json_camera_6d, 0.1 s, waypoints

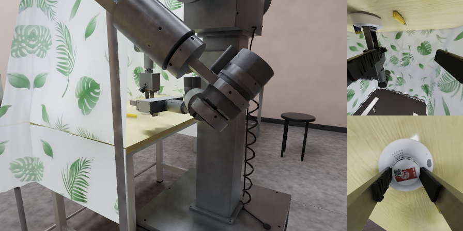R -126 -58 1211, 0 97 23, -51 -20 84, 46. L -132 -61 990, -66 -13 74, -75 15 -65, 96. Camera 278, 0 -97 -24
{"right": {"position": [-0.126, -0.058, 1.211], "rotation": [-0.860, 0.118, -0.496, -0.510, -0.196, 0.837], "gripper": 0.046}, "left": {"position": [-0.132, -0.061, 0.990], "rotation": [0.030, 0.980, 0.199, -0.748, 0.154, -0.645], "gripper": 0.096}}

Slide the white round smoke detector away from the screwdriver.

{"right": {"position": [-0.126, -0.053, 1.213], "rotation": [-0.860, 0.120, -0.496, -0.510, -0.195, 0.837], "gripper": 0.037}, "left": {"position": [-0.133, -0.061, 0.991], "rotation": [0.017, 0.982, 0.188, -0.748, 0.138, -0.649], "gripper": 0.096}}
